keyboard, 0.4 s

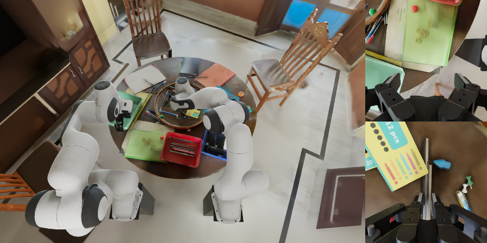R 1 1217 800, 0 100 0, -74 0 -67, 12. L -327 948 528, 2 100 -1, -1 -1 -100, 85. Camera 1257, 1 87 50, 100 -1 0

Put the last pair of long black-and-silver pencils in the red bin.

R> a11 r11 w12 x11
